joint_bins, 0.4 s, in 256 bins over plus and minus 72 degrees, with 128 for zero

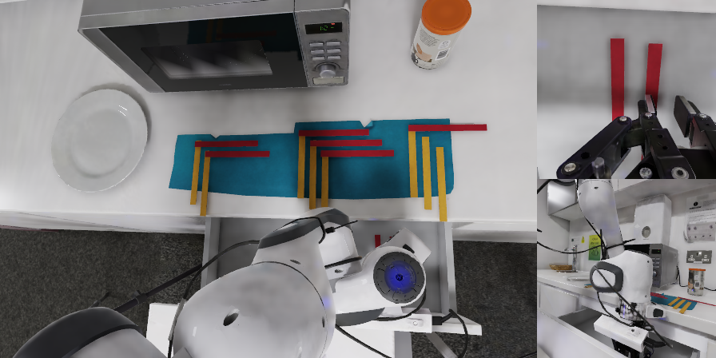R joints -9 17 -27 -155 40 166 -77, 272 -266 -169, -1 1 -100, -5 100 1, 26. Camera 293 -198 714, 20 21 -96, 5 -98 -20

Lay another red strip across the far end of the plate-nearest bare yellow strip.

128 128 128 128 128 128 128 76
